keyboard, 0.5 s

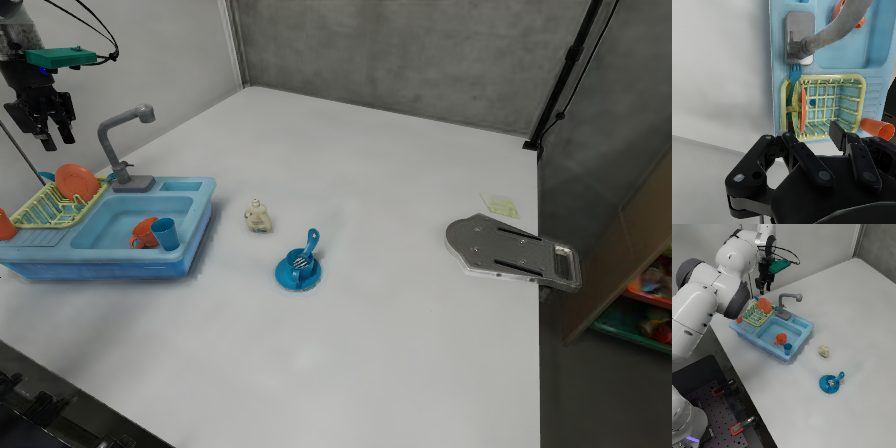R -591 360 648, 5 98 -21, -2 -21 -98, 52. Camera 564, 0 67 74, 100 -1 0

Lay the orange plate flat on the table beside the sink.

> a1 f39 s9 q1 x1
